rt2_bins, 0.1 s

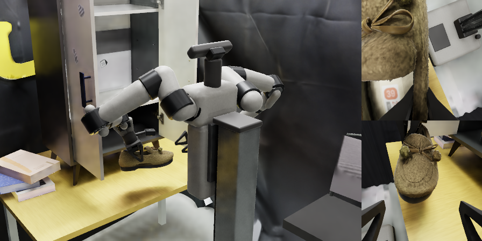R 378 -141 192, 31 91 -28, 95 -32 0, 89. L 405 61 181, -25 -30 -92, -91 40 11, 11. Base. Camera -1002 980 968, 73 -59 -34, -63 -78 0

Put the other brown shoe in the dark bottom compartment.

0 127 131 125 126 128 130 0 128 128 128 128 128 128 255 128 128 128
